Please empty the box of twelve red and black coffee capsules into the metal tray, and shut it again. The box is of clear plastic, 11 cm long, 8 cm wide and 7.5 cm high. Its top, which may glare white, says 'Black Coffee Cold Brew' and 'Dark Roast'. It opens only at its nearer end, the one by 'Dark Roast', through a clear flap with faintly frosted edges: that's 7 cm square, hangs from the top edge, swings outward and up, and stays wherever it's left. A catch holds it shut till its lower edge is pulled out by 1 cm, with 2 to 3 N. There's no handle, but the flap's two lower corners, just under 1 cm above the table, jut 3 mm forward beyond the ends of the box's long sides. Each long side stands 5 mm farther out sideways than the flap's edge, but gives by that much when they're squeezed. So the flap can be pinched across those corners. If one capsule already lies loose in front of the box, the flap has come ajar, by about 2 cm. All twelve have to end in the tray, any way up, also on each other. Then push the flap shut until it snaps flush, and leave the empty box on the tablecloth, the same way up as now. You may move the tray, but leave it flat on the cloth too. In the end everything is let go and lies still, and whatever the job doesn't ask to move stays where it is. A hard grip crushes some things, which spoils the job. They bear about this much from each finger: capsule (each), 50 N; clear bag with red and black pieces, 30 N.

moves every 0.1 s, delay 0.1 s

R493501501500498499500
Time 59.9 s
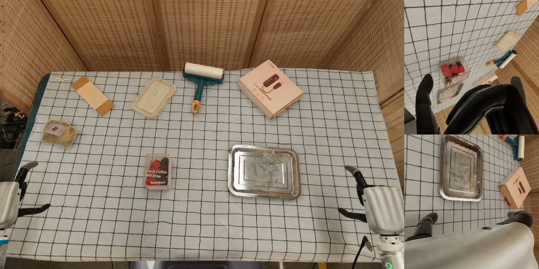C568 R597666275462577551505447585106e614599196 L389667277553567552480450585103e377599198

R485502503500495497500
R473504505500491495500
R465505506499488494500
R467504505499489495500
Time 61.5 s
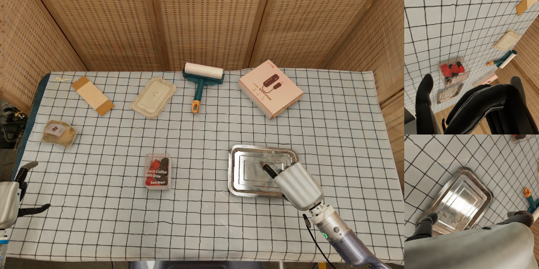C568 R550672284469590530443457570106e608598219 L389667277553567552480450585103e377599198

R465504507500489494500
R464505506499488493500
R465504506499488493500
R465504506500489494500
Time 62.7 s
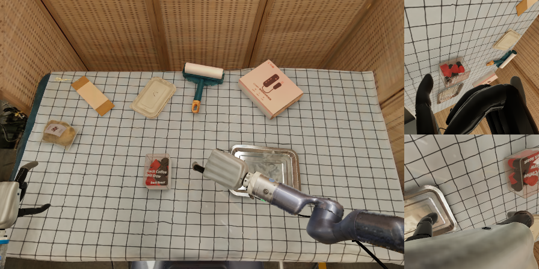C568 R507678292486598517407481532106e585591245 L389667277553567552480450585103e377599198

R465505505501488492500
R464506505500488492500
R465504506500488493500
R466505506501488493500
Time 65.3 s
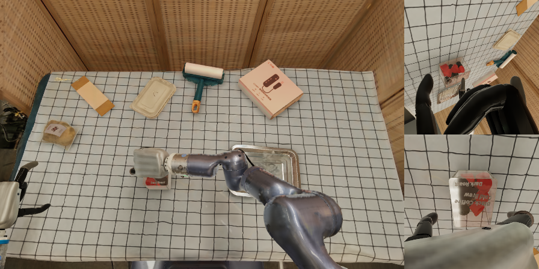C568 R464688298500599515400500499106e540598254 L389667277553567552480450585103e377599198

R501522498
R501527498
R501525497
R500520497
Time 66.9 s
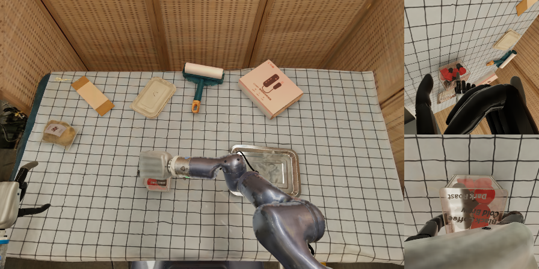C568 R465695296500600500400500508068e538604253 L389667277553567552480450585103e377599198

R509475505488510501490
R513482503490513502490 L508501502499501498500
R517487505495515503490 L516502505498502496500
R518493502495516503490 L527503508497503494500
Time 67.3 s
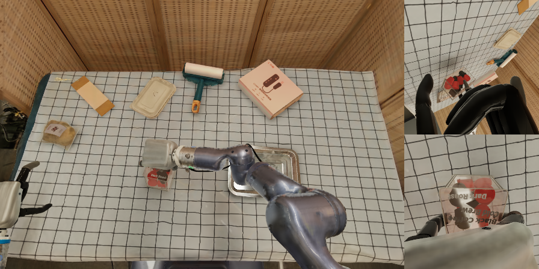C568 R470688297496599487403499525068e544595255 L392668278555566550480452585103e377599199

R517495504496515503490 L532503510496504493500
R515497503497514502490 L532503510496504493500
R514497502497514502490 L531503510496504494500
R514497501496514503490 L533503510496504493500
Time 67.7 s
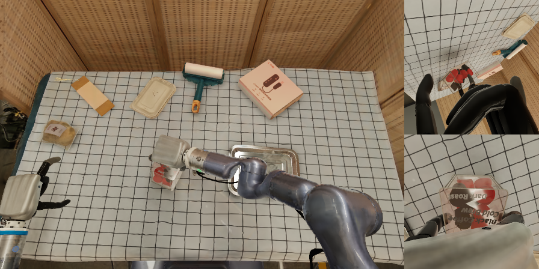C568 R477686299492599487410498543068e554593255 L405669282564564543480459589103e377599203

R514497501496514504490 L536503511496504492500
R509498501497510503490 L525503507497503494500
R508498501497510503490 L525503507497503494496
R511497502498510502490 L530504509496503493500
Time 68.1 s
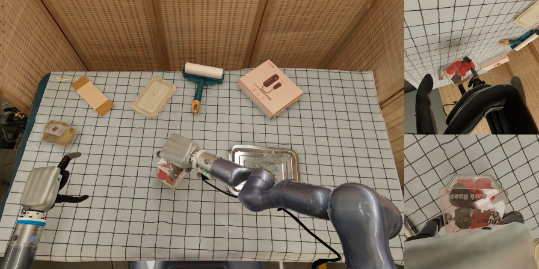C568 R482686299486598486417497556068e560593255 L416671285571559538480465592103e378600208

R514498502497512503490 L537503511496504492500
R509497502499508502490 L525502507497503495500
R509498502499509502490 L525502507497503495500
R511497502499511502490 L530504509497503493500
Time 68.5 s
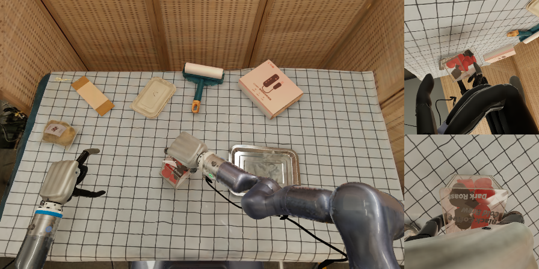C568 R486685299481597485425496566068e560590255 L427672289577555531482472594101e380602213

R515498503499513502490 L538504510496504492500
R508498503499508501490 L523503506497503495500
R508498502499507501490 L523501506497503495500
R511497502499510502490 L529503509497503494500
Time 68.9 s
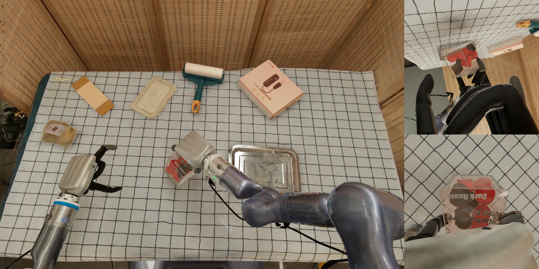C568 R490685300478596486435496576068e559588255 L438673292583549526484478596101e382604218

R515497503499513502490 L538503510496505492500
R510497503499508501490 L525503507497503494500
R510498502499508501490 L524503507497503495496
R512498502499511502490 L530504509496503493500
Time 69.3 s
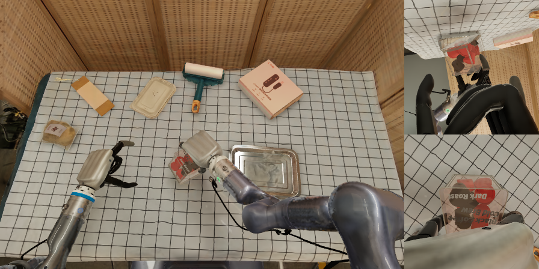C568 R495684300474596487447497584068e559587255 L450675295588542520486483598098e386607223

R514498502499512502490 L537503510496504492500
R508498502500507501490 L522502506498503496500
R508498502499507501490 L522502506497503495500
R511497502499510502490 L529504509496503493500
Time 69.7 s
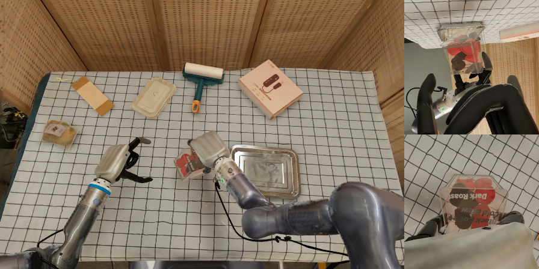C568 R499684301470595489457497590068e559587255 L460676298592536514489488599096e389610228

R514497503499513502490 L538504509496505492500
R509498503500509501490 L526503506497503495500
R510498502499509501490 L525503506498503496500
R511498501498510502490 L528505507497503495500
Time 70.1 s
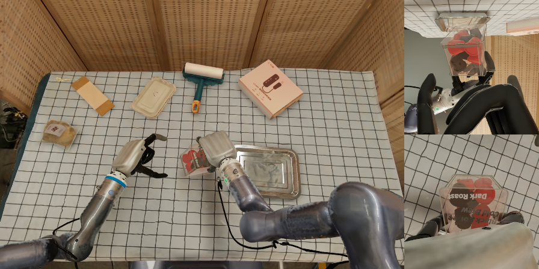C568 R505683301467594492472498596068e559587255 L473677301596528508493494600096e395613233

R512497502499510502490 L531505505497503495500
R508497502500507501490 L520503503498501497500
R508498502499507501490 L516504502
R508498501499508501490 L514505502
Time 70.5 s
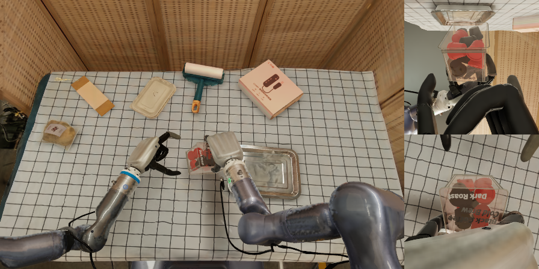C568 R509683302464593495484499599068e559587255 L482679303597524505495497600096e400617236

R508498501500508501490 L515504501
R506498501500506501490 L512503501
R505499501499505501490 L509502501
R503499501500504501490 L507501501500501499500
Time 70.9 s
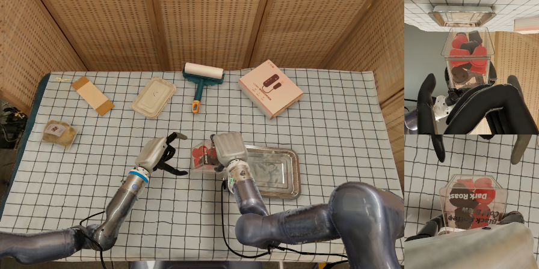C568 R512682302463593497494500600068e558587255 L487681303597524505496498600096e403619238

R503498502500503501490 L506502501
R503499500500503501490 L508502500
R504499501499504501490 L509502500
R504500501 L507501501
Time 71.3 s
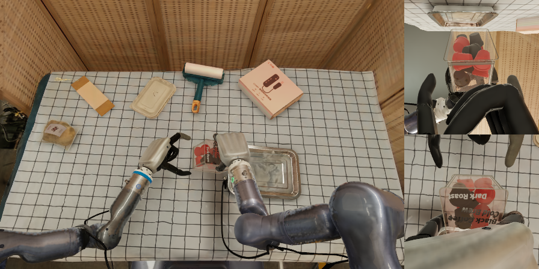C568 R513682302462592499498501600068e558587255 L489682303597523504496498600096e405620238

R501499501 L503501501
hold
hold
hold
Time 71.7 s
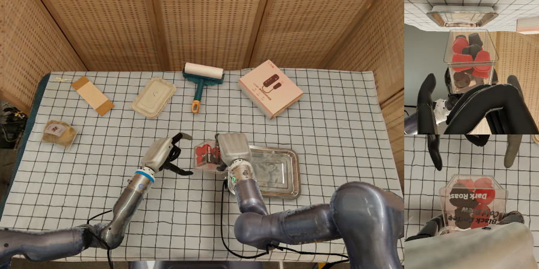C568 R514682302461592499499501600068e559587255 L490682303597523504496498600096e406621239

hold
L503501500
L506502501499501500500
L506502500
L506503501499501500500
L506504500498501500500
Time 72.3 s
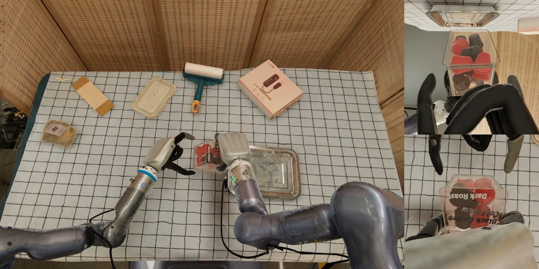C568 R514682302461592499499501600068e559587255 L492683304597523503497498600096e407621239

L506503500
L504502500
hold
hold
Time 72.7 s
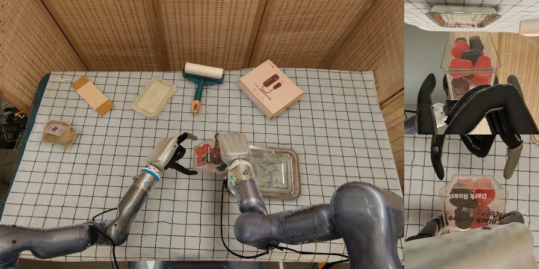C568 R514682302461592499499501600068e559587255 L493684304597523502498500600096e409621240

hold
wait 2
L500500500500501500460
L500500500500501500460
L499499500500501500485
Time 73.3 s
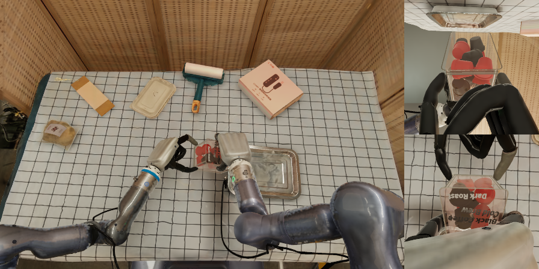C568 R514682303461592499499501600068e559587255 L494684304597523502498500600068e409621240

L499500500500500500489
L500500500500500500489
L500500500500500500489
hold
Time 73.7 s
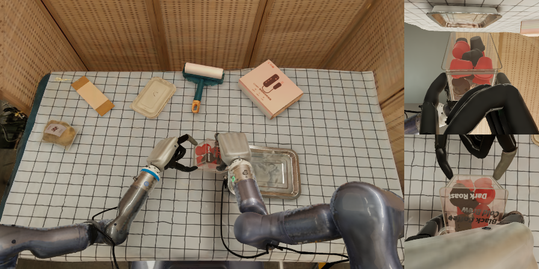C568 R513682303461592499499501600068e559587255 L494684304597523501499500600068e408621240

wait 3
L498499500
L495497500
L493495500
L493495500
R502501500 L493495501
L493495501
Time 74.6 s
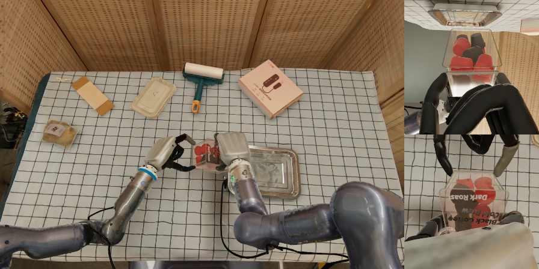C568 R513681303461592499499501600068e558587255 L492682304597523501499500600067e406619240

L493495501
L493495501
R498499500 L494496501500500500522
L495497501500499500522
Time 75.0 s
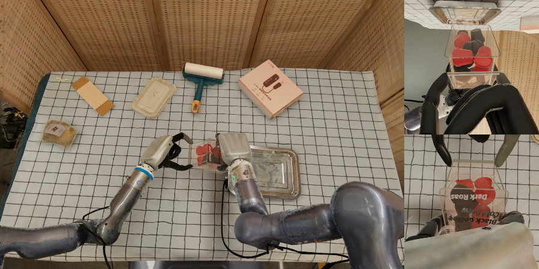C568 R514682303461592499500501600068e559587255 L490680304597523501499500600067e404617240

L489497501500499500508
L484496501
L486497501
L491504499500500501474
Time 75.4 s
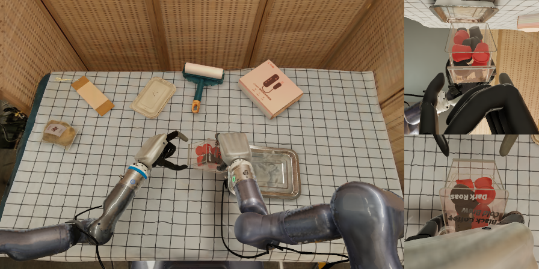C568 R514682303461592499500501600068e559587255 L485678304597523502498500600075e402616238

L493508498500501500474
L491509500500500500488
L495508499500500501472
L498508500499501500470
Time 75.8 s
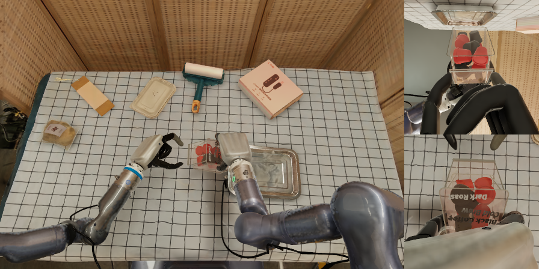C568 R514682303461592499499501600068e559587255 L483681304597523501499499600034e401616237

L498508500499501500490
L497509500
L498508499500501500500
L499506499
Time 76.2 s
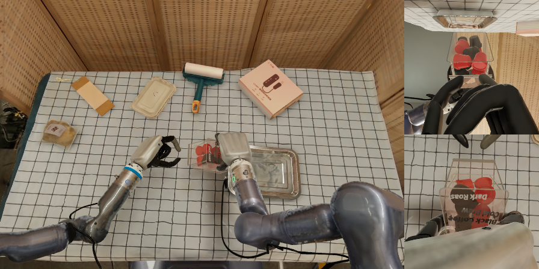C568 R514682303461592499499501600068e559587255 L482684304597523500500500600020e401617237

L500503499
hold
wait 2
L503502499
L507503499
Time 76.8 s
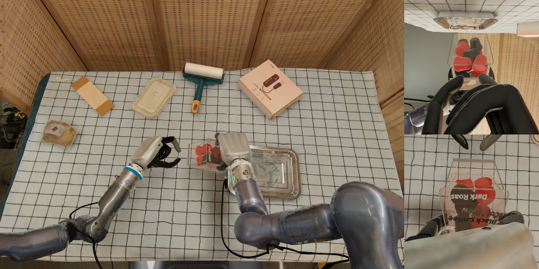C568 R514682303461592499499501600068e559587255 L482684304597523499501500600020e402618237

L513503500499500501500
L519503501
L518501501500501500500
L513501501
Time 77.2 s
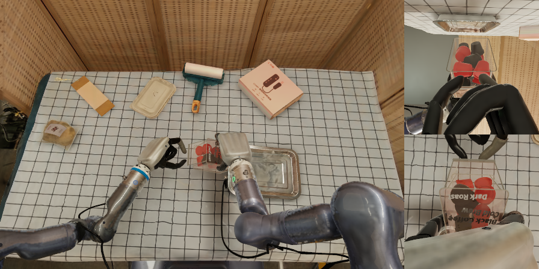C568 R514682303461592499499501600068e559587255 L488686304597524498502501600020e404619239

L506496502
L505490501
L497483502
L492478502
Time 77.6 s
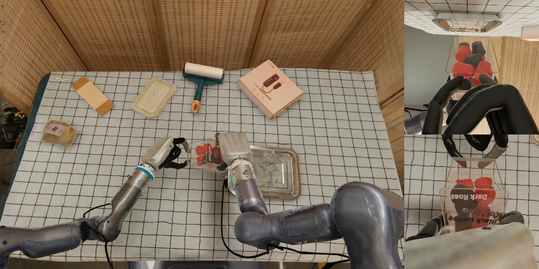C568 R514681303461592499500501600068e559587255 L489684304597525498502501600020e405617240

L491472502
L492469502
L497468502
L501468503
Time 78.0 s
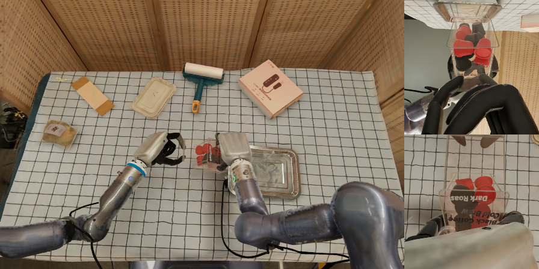C568 R514682303461592499499501600068e559587255 L486672304597525498502501600020e401609241

L508470503
L512471503
L517474501
L519476501
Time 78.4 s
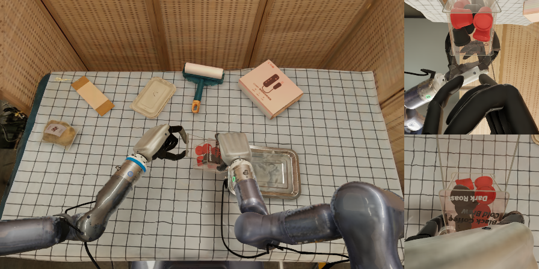C568 R514682303461592499499501600068e559587255 L491662305597525498502501600020e401601243

L502484501
L484491502
L479498503
L485496501
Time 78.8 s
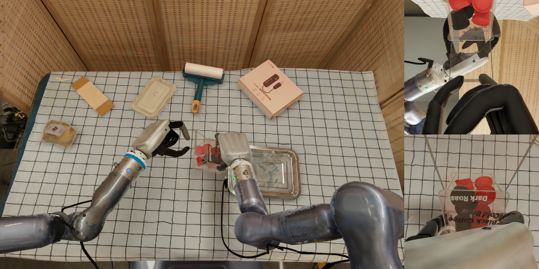C568 R514682303461592499499501600068e559587255 L488657305597525499501501600020e400596244

L488494500
L488494501
L491495501
L492495501
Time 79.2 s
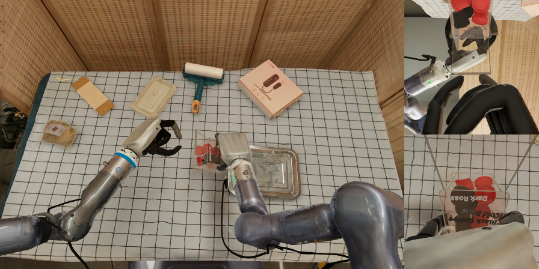C568 R514682303461592499499501600068e559587255 L484656305597525498502501600020e397594241

L492496501
L493496500
L493496500
L494496500
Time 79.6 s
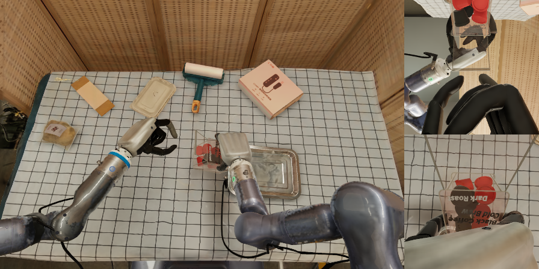C568 R514682303461592499499501600068e559587255 L481654305597524498502501600020e395592239

L497498500
hold
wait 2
R504500500501499500490
R508501501
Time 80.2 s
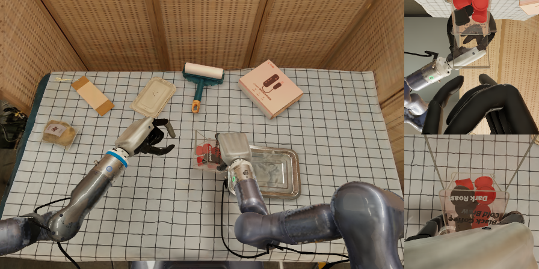C568 R514682303461592499499501600068e560587254 L480654305597525498502501600020e394591239

R522502502501496499490
R531502504502492499490
R538503504501491498490
R539504503500490497490
